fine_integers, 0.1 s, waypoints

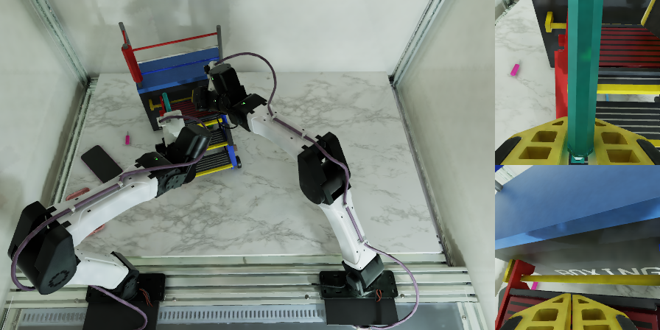R 504 129 186, 60 64 -49, 38 -76 -52, 0. L 343 173 202, 83 24 -51, 29 -96 0, 10. Camera -170 -5 946, 50 -1 -87, -1 -100 1
50440,12943,18627,-22361,-1954,-9835,0,34268,17349,20240,-25844,-3806,-14797,1033

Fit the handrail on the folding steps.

50204,12899,18257,-22528,-1963,-9696,0,34350,17265,20022,-25691,-3894,-15039,0
